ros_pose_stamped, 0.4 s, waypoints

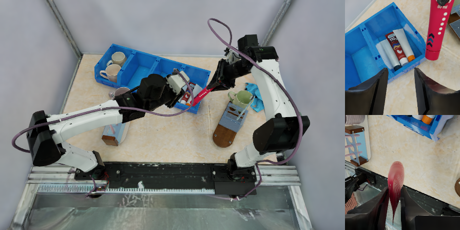R 297 -183 267, 29 54 -79, -5 -81 -58, 17. L 270 -44 267, 67 -66 -33, -74 -63 -23, 37. Camera -184 -14 874, 49 -1 -87, 1 -100 2
right_pose: {position: {x: 0.2971, y: -0.1826, z: 0.2669}, orientation: {x: -0.943, y: 0.070, z: -0.133, w: 0.297}}
right_gripper: {position: 0.0170}
left_pose: {position: {x: 0.2699, y: -0.0439, z: 0.2668}, orientation: {x: 0.710, y: -0.401, z: 0.558, w: 0.152}}
left_gripper: {position: 0.0367}

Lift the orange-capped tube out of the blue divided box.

right_pose: {position: {x: 0.2551, y: -0.3087, z: 0.2677}, orientation: {x: -0.944, y: -0.077, z: -0.295, w: 0.123}}
right_gripper: {position: 0.0000}
left_pose: {position: {x: 0.3467, y: -0.0983, z: 0.1791}, orientation: {x: 0.854, y: -0.247, z: 0.403, w: 0.219}}
left_gripper: {position: 0.0441}
